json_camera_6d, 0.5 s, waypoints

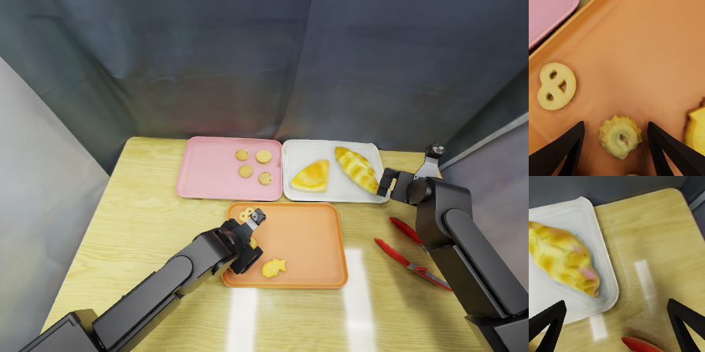R 349 28 591, 17 -7 98, 95 28 -14, 99. L -38 166 595, 37 13 92, 67 65 -36, 62. Base. Camera 615, 2 -50 -86
{"right": {"position": [0.349, 0.028, 0.591], "rotation": [0.267, -0.957, -0.113, 0.949, 0.282, -0.144], "gripper": 0.099}, "left": {"position": [-0.038, 0.166, 0.595], "rotation": [0.644, -0.750, -0.150, 0.672, 0.648, -0.359], "gripper": 0.062}, "base": [0.000, 0.000, 0.000]}

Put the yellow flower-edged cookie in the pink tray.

{"right": {"position": [0.349, 0.028, 0.592], "rotation": [0.268, -0.957, -0.112, 0.948, 0.282, -0.145], "gripper": 0.100}, "left": {"position": [-0.037, 0.171, 0.595], "rotation": [0.649, -0.747, -0.143, 0.668, 0.650, -0.363], "gripper": 0.044}, "base": [0.000, 0.000, 0.000]}
